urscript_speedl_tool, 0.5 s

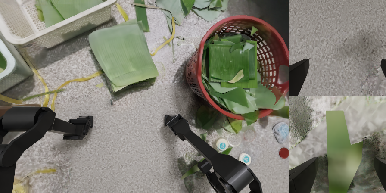R 416 643 -403, -1 100 2, 58 3 -81, 67. L -243 376 -470, -2 64 -77, -100 0 2, 86. Camera 673, 12 99 2, 99 -12 0

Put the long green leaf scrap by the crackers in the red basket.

speedl(in_tool([0.001, -0.001, 0.028, 0.00, 0.00, 0.01]), a=5) # right
rq_move(57) # right
speedl(in_tool([0.000, 0.000, 0.000, 0.00, 0.00, 0.00]), a=5) # left
rq_move(0) # left
